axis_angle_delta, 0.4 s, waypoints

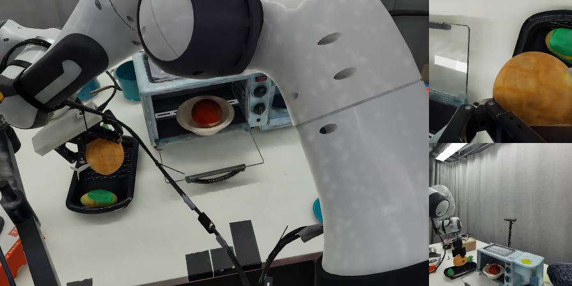R 541 364 99, -1 -35 -94, -18 92 -35, 71. Camera -109 197 722, 72 -9 -69, -15 -99 -4

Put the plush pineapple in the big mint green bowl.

position: -10.0 -10.0 5.2; rotation: 0.84 0.52 -0.14 20.3; gripper: 3.2
